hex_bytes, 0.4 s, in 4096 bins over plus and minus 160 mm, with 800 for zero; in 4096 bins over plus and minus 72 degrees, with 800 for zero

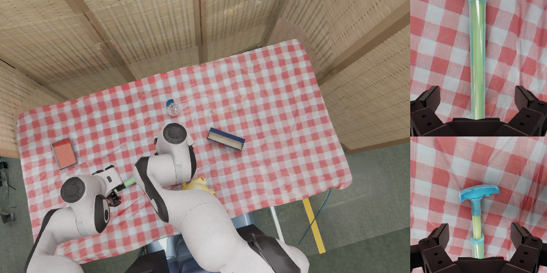R -163 1091 97, -23 96 -13, 52 1 -85, 72. L -361 1090 -20, 0 100 0, 53 0 -85, 85. Camera 1210, 0 99 17, 100 0 0

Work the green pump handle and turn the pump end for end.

7CD7DD82C7FA80A7E027C7FF7FE800804802803003
